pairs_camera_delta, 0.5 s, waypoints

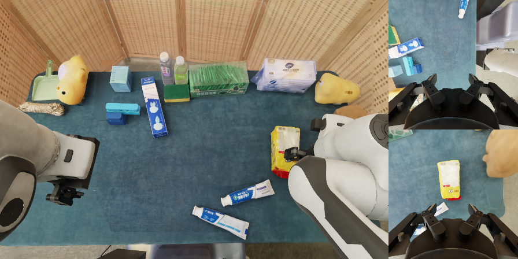R 333 98 654, 6 28 96, 97 21 -12, 85. L -268 109 526, -2 38 92, -8 92 -38, 85. Camera 831, 1 -35 -93

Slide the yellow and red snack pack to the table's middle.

R: position x=+10 y=-3 z=+16 rotation rx=-1.1 ry=-1.1 rz=-5.0
